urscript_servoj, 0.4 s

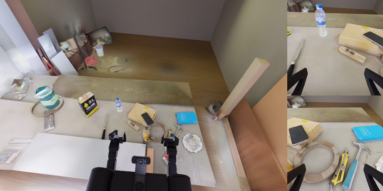R joints 2 4 -2 -112 -5 0 42, 446 -222 176, 93 1 -36, 1 -100 -1, 99. L joints -2 -4 2 114 6 0 -42, 439 225 184, 94 -1 -34, 0 -100 3, 99. Camera -127 -17 1281, 69 4 -72, 7 -100 2
servoj([0.0291, 0.0717, -0.0265, -1.9596, -0.0856, -0.0062, 0.7270]) # right
rq_move(2) # right
servoj([-0.0388, -0.0727, 0.0346, 1.9892, 0.1074, -0.0007, -0.7298]) # left
rq_move(3) # left

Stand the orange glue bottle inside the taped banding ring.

servoj([-0.0760, 0.1286, -0.0318, -1.9551, -0.1525, 0.0421, 0.9906]) # right
servoj([-0.0606, -0.0879, -0.0104, 1.9393, 0.1532, -0.0944, -0.6127]) # left
